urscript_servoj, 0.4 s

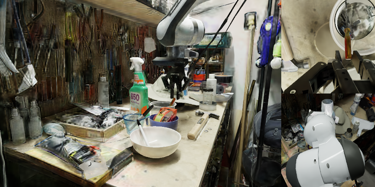R joints 1 27 -36 -104 18 129 58, 564 -334 91, 2 -3 -100, 98 -19 3, 27. Camera 306 488 266, 46 -87 -19, -89 -46 -2
servoj([0.0254, 0.4733, -0.6251, -1.8076, 0.3182, 2.2461, 1.0154])
rq_move(178)

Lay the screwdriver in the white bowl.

servoj([-0.0088, 0.5091, -0.5971, -1.7862, 0.3697, 2.2559, 0.9748])
rq_move(180)
